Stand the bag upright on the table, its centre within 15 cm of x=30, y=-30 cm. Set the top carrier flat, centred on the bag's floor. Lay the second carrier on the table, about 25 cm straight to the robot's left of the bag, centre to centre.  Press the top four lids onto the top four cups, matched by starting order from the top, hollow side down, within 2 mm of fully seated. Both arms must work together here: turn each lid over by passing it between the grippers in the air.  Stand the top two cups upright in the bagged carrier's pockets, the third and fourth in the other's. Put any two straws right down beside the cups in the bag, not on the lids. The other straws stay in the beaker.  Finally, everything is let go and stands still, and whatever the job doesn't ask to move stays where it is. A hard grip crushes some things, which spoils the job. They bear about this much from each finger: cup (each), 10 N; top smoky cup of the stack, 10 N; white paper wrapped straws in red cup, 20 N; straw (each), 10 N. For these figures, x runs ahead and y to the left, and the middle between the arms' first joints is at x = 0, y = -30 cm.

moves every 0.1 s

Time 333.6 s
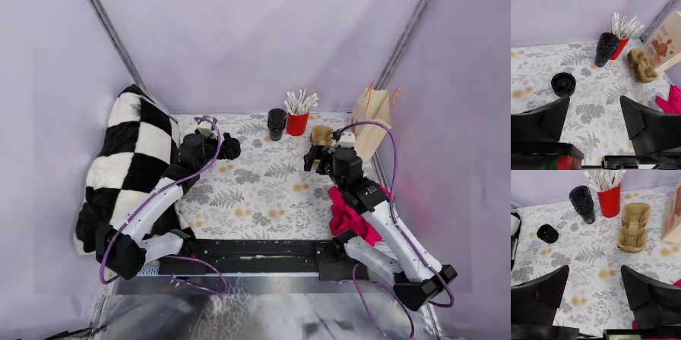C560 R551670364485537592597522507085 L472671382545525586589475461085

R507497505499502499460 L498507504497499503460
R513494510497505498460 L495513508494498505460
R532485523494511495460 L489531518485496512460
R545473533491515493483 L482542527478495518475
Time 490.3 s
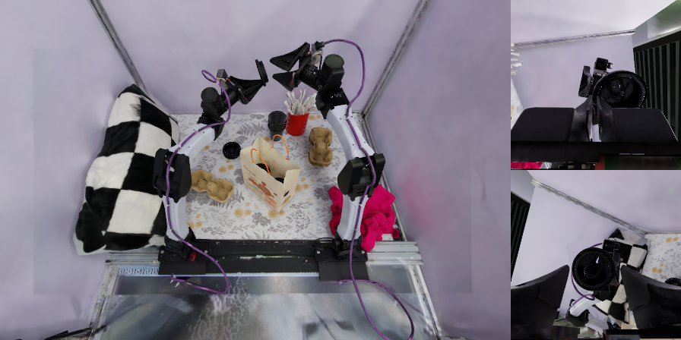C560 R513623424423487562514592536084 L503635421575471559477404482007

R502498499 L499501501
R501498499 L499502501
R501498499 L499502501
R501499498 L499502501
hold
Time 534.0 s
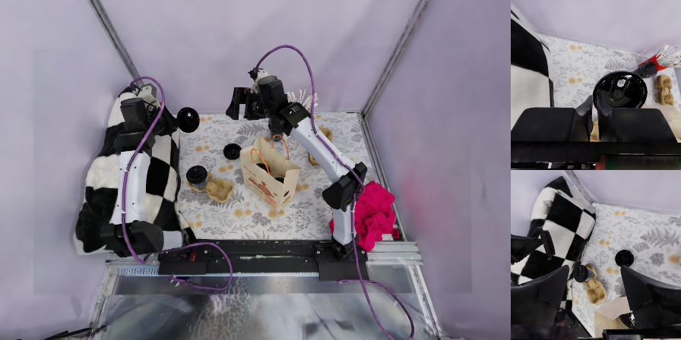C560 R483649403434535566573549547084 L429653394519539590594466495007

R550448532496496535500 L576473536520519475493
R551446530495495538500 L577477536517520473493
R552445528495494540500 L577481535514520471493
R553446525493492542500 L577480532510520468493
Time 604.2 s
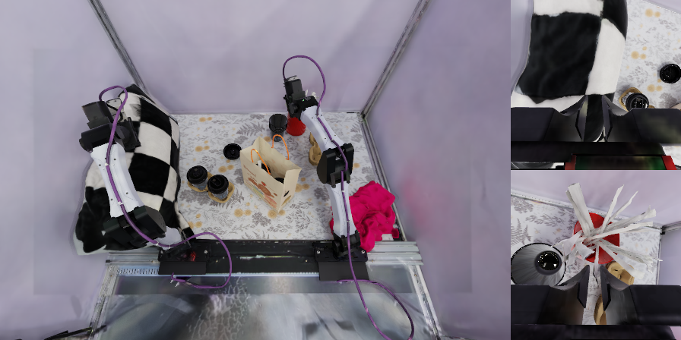C560 R546695443514563576595469508015 L388663376478570567595500531024

R502504499498499500494
R502504498498499500495
R500504498498499500495
R500503499
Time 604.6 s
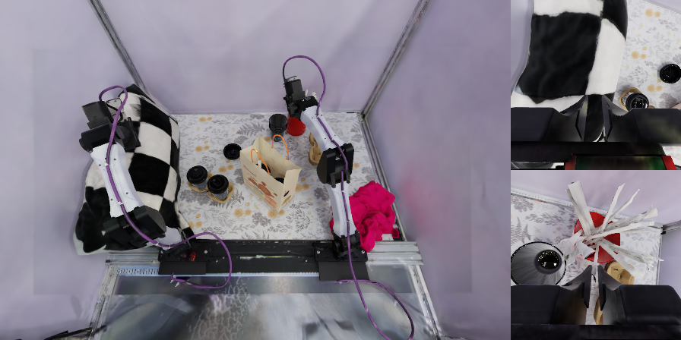C560 R546695443514564576595469508008 L388663376478570567595500531024

R500503499
R500502500
hold
hold
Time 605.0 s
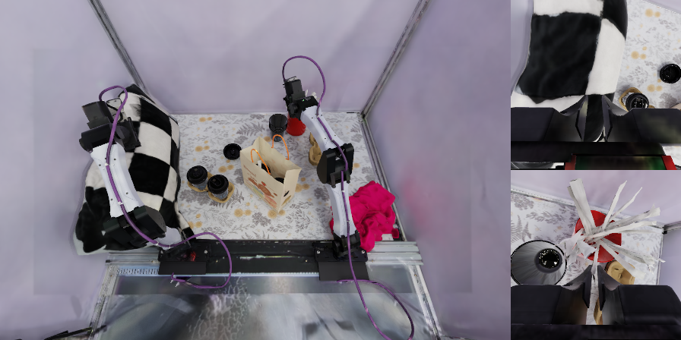C560 R545695442513564575595469509008 L388663376478570567595500531024

hold
hold
hold
R501498501
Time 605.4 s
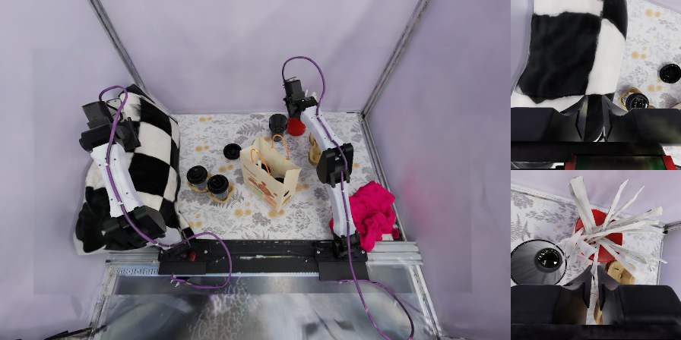C560 R545696442514565575595469509008 L388663376478570567595500531024

R501497501
R501497501
R500494500
R500492499
R500488498
R499486497
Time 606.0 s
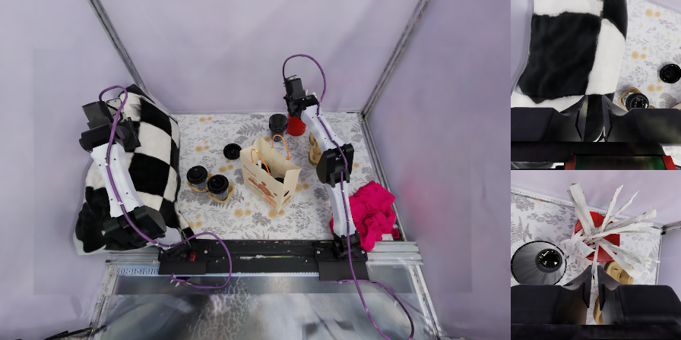C560 R545693443513564576595470509008 L388663376478570567595500531024

R498482496501500500500
R498481495502500500500
R497480493502500500500
R496476492503500500500
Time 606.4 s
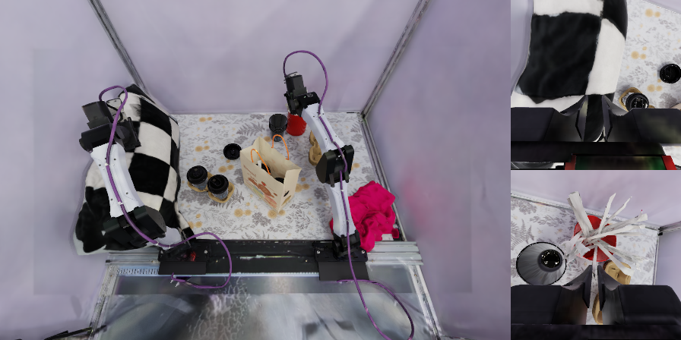C560 R546689442513563576595470509008 L388663376478570567595500531024

R496466491506500501500
R496462491508501501500
R495457488509501501500
R494448486511501502500
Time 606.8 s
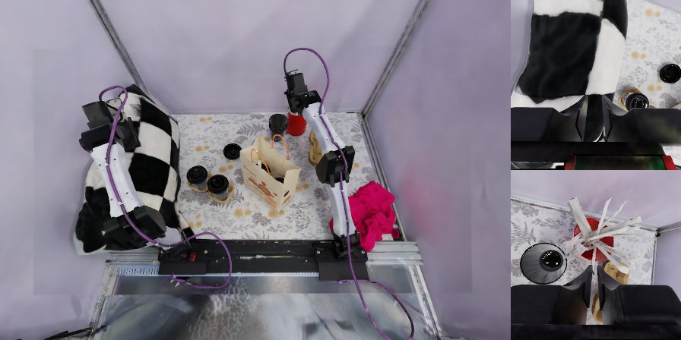C560 R545685442513562578595470508008 L388663376478570567595500531024

R492440482513501502500
R491438480514501503500
R491439480514502503500
R489440481515502503500
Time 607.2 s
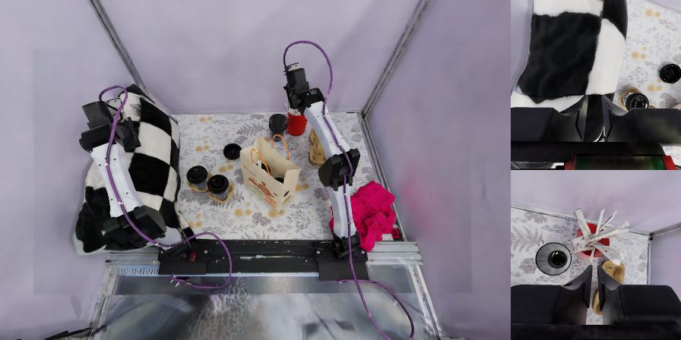C560 R543673437511555582595470507008 L388663376478570567595500531024

R489441482515502503500
R490442481514502504500
R490438478515503504500
R490435476516503505500
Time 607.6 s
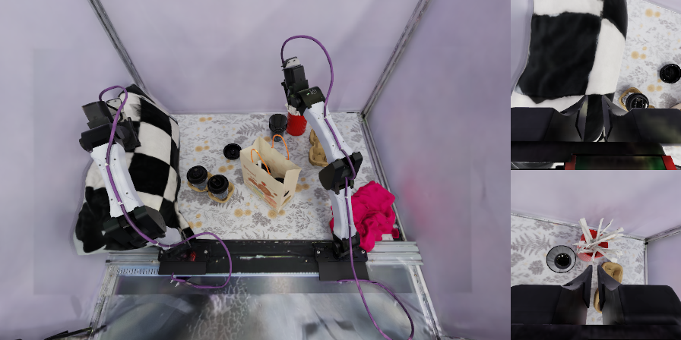C560 R539664434510549586595470506008 L388663376478570567595500531024

R487429469517501506500
R485423462517499507500
R480425442512493510500
R475434425506487511500
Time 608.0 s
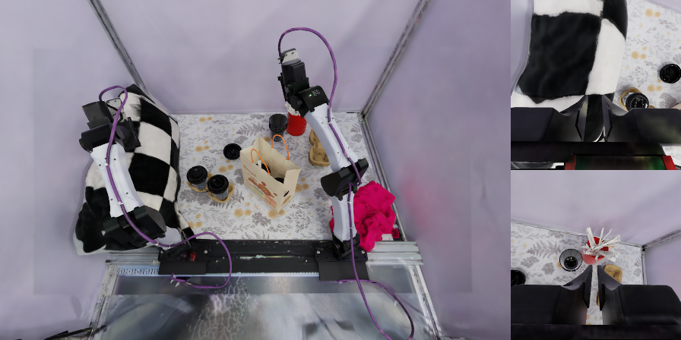C560 R534649427506541591596473506008 L388663376478570567595500531024

R470448411501480512500
R466460404497475512500
R465471402496471512500
R464477404496469512500
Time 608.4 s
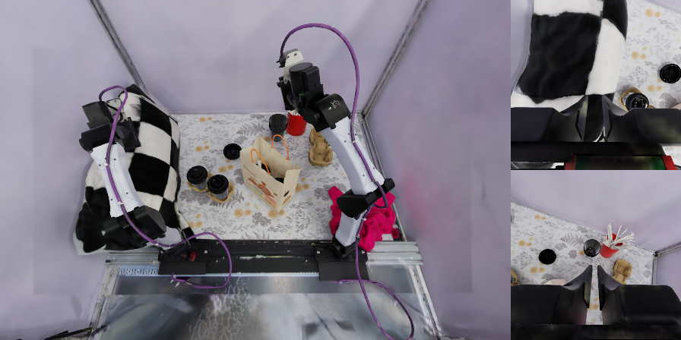C560 R524632397479538590594483530008 L388663376478570567595500531024

R464485404495468511500
R465486403495467512500
R471493409493469510500
R479500414491472508500
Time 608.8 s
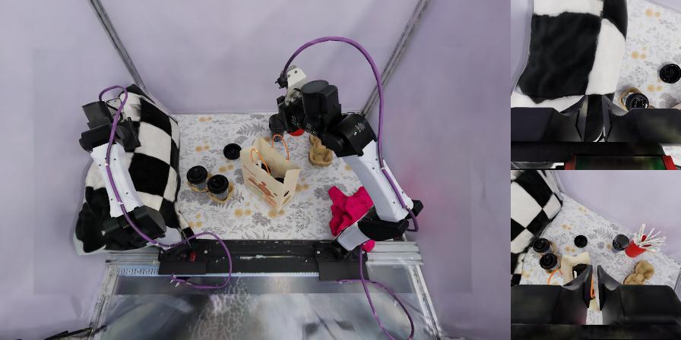C560 R515627370449537577581493558008 L388663376478570567595500531024

R487507435491479505500
R492512451491485502500
R495513472493491500500
R495511484494495500500
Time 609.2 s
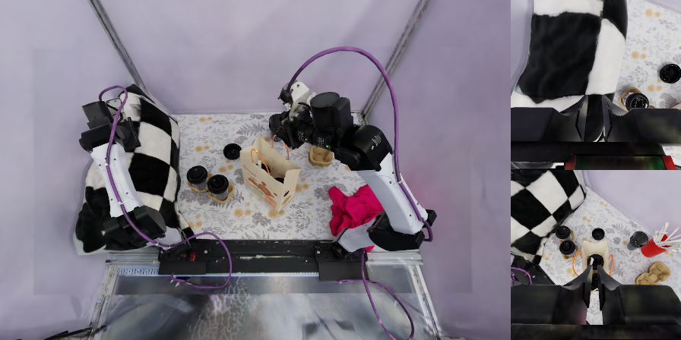C560 R513627357437540567572498569008 L388663376478570567595500531024

R496508490496497500500
R497506492497498501500
R497505493497498501500
R497504494498498501500
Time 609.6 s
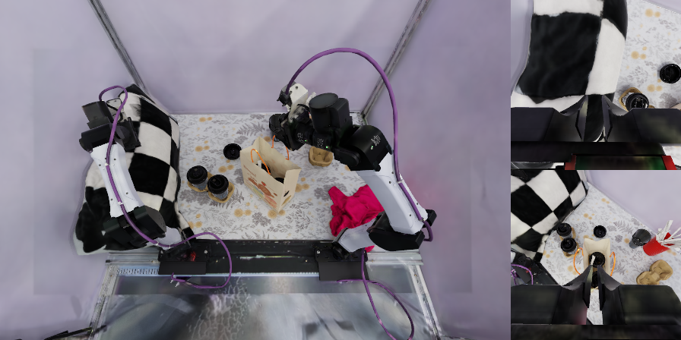C560 R513629356437542565571499570008 L388663376478570567595500531024

R497503494
R499501496
R500498497
R501495499
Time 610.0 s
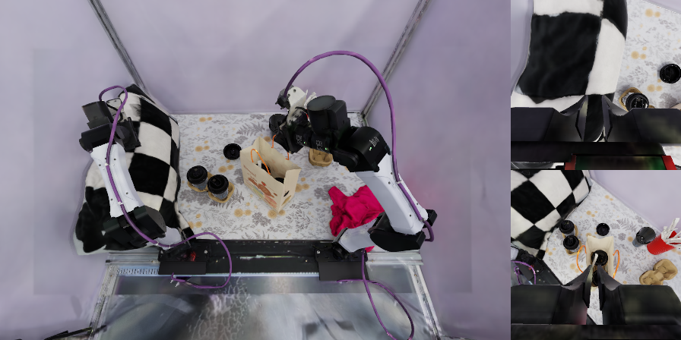C560 R512630354436543563570500571008 L388663376478570567595500531024

R501496500
R500497501
R499498502
R499498502
R499498502
R499498502
R499498502
R499498502
R499499502
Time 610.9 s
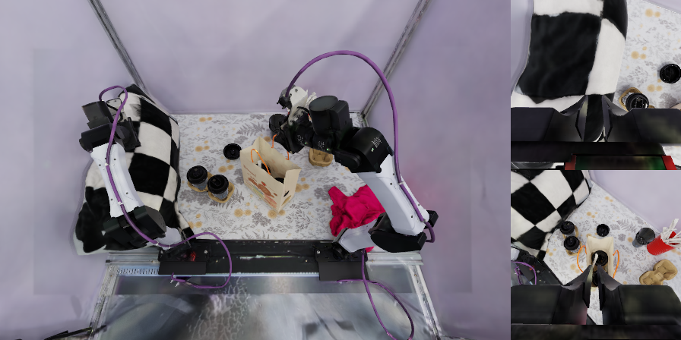C560 R512629354436542564570500571008 L388663376478570567595500531024

R499499502
hold
hold
hold
hold
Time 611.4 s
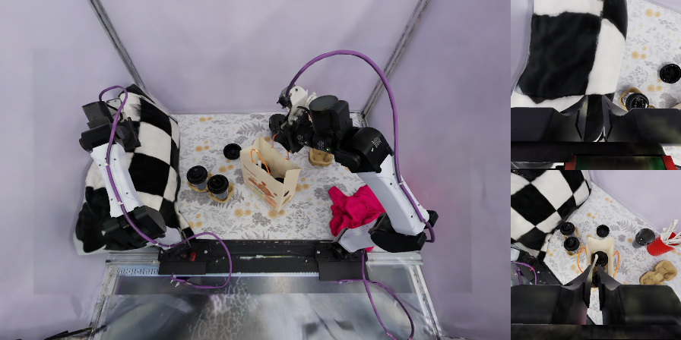C560 R512629354435542564570500571008 L388663376478570567595500531024

R504504509500504499521
R508507518500507498521
R519516539499515494516
R528527559499522490500
